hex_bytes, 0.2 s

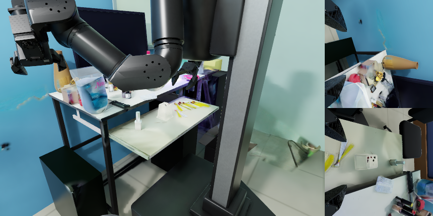R 92 319 992, -49 71 -51, -73 -2 68, 92. L -425 154 658, -39 58 72, 87 -2 49, 92. Camera 356, 0 40 91, 100 0 0

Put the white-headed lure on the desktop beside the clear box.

8097BB8178238017E4000800800800800800800000
